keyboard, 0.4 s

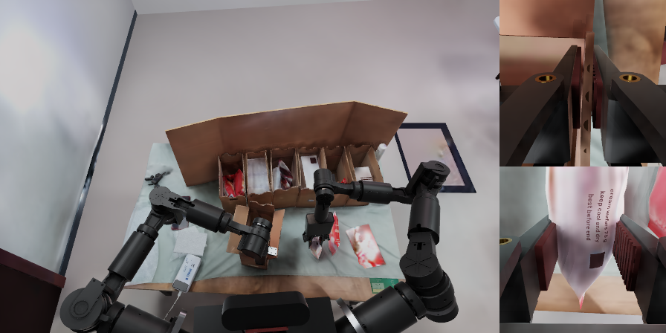R 236 1218 412, 5 99 -10, 100 -4 6, 34. L 13 1185 339, -1 100 0, -13 0 -99, 5. Camera 1300, -2 84 55, 100 3 0

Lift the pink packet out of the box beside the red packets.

R> f1 x4 L> x5
